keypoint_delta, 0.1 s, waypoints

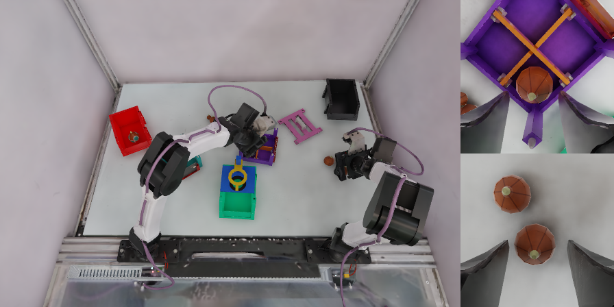R 396 930 466, -21 75 62, 95 -1 32, 63. L 48 908 547, 44 83 34, 53 6 -84, 51. Camera 968, -2 87 50, 100 3 0

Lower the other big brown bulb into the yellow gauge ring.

R499505502490497497498499503 L490470501497499501503501495
